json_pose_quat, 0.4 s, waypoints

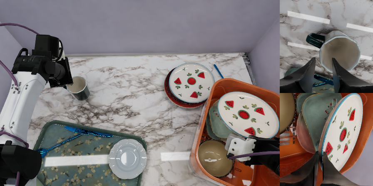R 288 -356 187, 64 20 -74, 77 -16 62, 7. L 536 291 138, 48 11 -87, 24 -97 1, 31. Camera 159 -2 772, 45 -1 -89, -1 -100 0
{"right": {"position": [0.288, -0.356, 0.187], "rotation": [0.150, 0.688, 0.630, 0.326], "gripper": 0.007}, "left": {"position": [0.536, 0.291, 0.138], "rotation": [0.026, -0.961, -0.116, -0.251], "gripper": 0.031}}

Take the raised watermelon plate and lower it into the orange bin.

{"right": {"position": [0.286, -0.356, 0.187], "rotation": [0.147, 0.688, 0.632, 0.325], "gripper": 0.000}, "left": {"position": [0.538, 0.292, 0.143], "rotation": [0.027, -0.958, -0.119, -0.259], "gripper": 0.030}}
